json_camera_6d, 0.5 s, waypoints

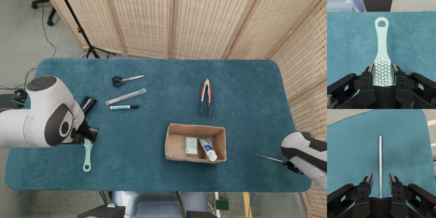R 527 213 755, 0 37 93, -28 89 -35, 30. L -306 124 706, -1 58 81, -100 -1 0, 30. Camera 852, 0 -37 -93
{"right": {"position": [0.527, 0.213, 0.755], "rotation": [0.960, 0.261, -0.101, -0.280, 0.892, -0.355], "gripper": 0.030}, "left": {"position": [-0.306, 0.124, 0.706], "rotation": [-0.012, 0.815, -0.580, -1.000, -0.013, 0.002], "gripper": 0.030}}

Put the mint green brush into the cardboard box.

{"right": {"position": [0.526, 0.213, 0.755], "rotation": [0.960, 0.260, -0.100, -0.279, 0.892, -0.356], "gripper": 0.030}, "left": {"position": [-0.119, 0.081, 0.630], "rotation": [-0.034, 0.971, -0.238, -0.999, -0.031, 0.013], "gripper": 0.000}}
